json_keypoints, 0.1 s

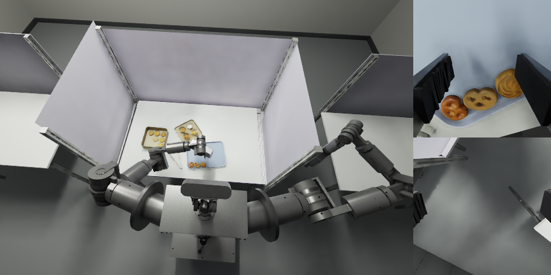R 291 -608 371, 1 0 -100, 64 -77 1, 96. L 397 59 67, 2 -1 -100, -42 -91 0, 51. Camera -146 -4 1428, 46 2 -89, 7 -100 1
{"right": {"points": [289.8, -607.9, 490.8, 254.2, -563.8, 370.2, 328.7, -652.8, 371.5]}, "left": {"points": [395.2, 59.6, 186.5, 382.2, 26.6, 66.5, 411.9, 90.7, 66.5]}}

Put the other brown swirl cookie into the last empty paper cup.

{"left": {"points": [359.6, 43.1, 180.4, 346.4, 8.9, 60.7, 372.4, 75.5, 60.2]}}
